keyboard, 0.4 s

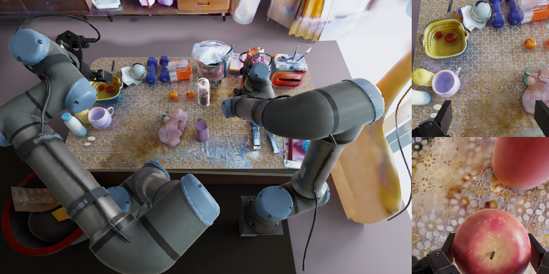R 199 942 767, -4 93 36, 99 0 12, 76. L -385 601 557, -1 87 49, 100 2 -1, 88. Camera 1019, 0 87 49, 100 0 0

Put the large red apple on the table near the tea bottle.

R> a92 f21 s29 q14 x40
